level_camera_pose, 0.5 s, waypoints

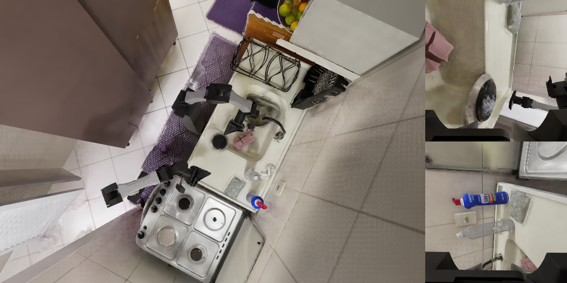R -32 1193 -51, 84 41 -35, -38 91 15, 47. L 79 1330 192, -39 38 -84, -15 -92 -35, 55. Camera 1466, 0 99 10, 100 0 0
R492798237584541465462591515047 L520833298461538416485408465055

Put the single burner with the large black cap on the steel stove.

R492798237584541465462591515049 L523844298463537415485407466054
